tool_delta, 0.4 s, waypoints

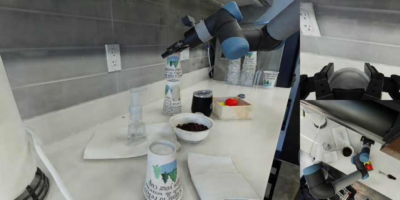R 77 45 768, -76 50 42, 49 0 87, 53. Camera 317, -1 32 95, 100 3 0

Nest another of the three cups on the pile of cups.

R424505549500500500499
